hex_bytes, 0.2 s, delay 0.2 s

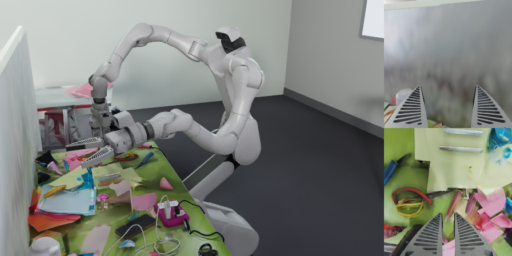R -450 733 1742, -5 99 9, -86 0 -51, 27. L -364 492 1088, -80 11 -59, -60 -8 80, 119. Base. Camera 821, 0 34 94, 100 0 0

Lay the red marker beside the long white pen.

7C880D84A81C7E68F7C2C800800800800800800030800800800
